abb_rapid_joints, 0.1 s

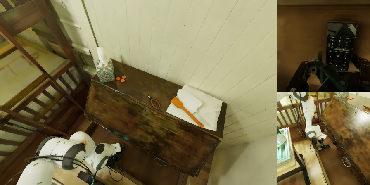R joints 10 69 -11 -124 14 199 -3, 427 -104 -229, 9 -25 -96, 7 97 -24, 71. Camera 425 -304 1021, 47 20 -86, 39 -92 0
MoveAbsJ [9.8,69.4,-10.8,-124.3,13.8,199.3,-2.6], vmax, fine, tool0;
g_MoveTo 71.2;

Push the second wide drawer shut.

MoveAbsJ [10.3,67.1,-11.2,-126.3,13.8,198.5,-2.8], vmax, fine, tool0;
g_MoveTo 75.4;
